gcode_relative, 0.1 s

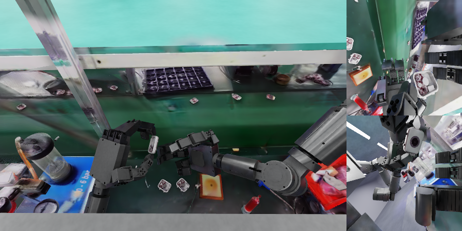R 308 19 293, -25 90 36, -14 -40 91, 73, tips -59 -51 146, -80 -134 144, -56 -154 142, -6 -90 64. L 318 78 320, 29 -77 -57, 94 13 30, 37, tips -56 87 124, -69 146 128, -34 142 124, -11 105 32. Base. Camera 59 2 755, 66 1 -75, 0 -100 0

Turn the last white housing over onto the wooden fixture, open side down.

T1 G91 G1 X0.1 Y0.9 Z-1.8 A0.0 B-0.3 C0.5 S67.4
T1 M100 (thumb) 0.0 -2.6 -1.3
T1 M100 (index) 3.1 5.3 -1.8
T1 M100 (middle) 2.8 5.1 -1.4
T2 G91 G1 X-0.6 Y-1.0 Z-5.2 A0.0 B0.2 C0.0 S35.1
